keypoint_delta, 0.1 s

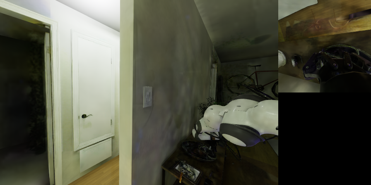R 662 564 796, 32 94 10, -74 31 -59, 63. Camera 612, 0 5 100, 100 -2 0

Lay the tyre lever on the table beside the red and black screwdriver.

R499506508495504497499500505
